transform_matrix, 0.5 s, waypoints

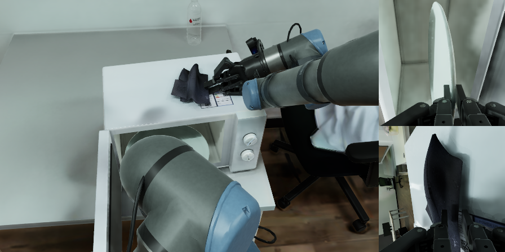R 663 -124 281, 9 86 -49, -6 -49 -87, 19. L 450 -32 141, 90 38 -24, -22 -9 -97, 9. Camera -122 -3 961, 68 -5 -73, -8 -100 0
right matrix: 0.994 -0.058 0.090 0.663 -0.107 -0.492 0.864 -0.124 -0.006 -0.869 -0.495 0.281; gripper: 0.019
left matrix: 0.388 -0.220 0.895 0.450 -0.922 -0.094 0.377 -0.032 0.001 -0.971 -0.239 0.141; gripper: 0.009

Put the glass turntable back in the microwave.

right matrix: 0.979 -0.114 0.170 0.646 -0.204 -0.507 0.837 -0.213 -0.009 -0.855 -0.519 0.357
left matrix: 0.389 -0.223 0.894 0.559 -0.921 -0.093 0.377 -0.018 -0.001 -0.970 -0.242 0.134; gripper: 0.000
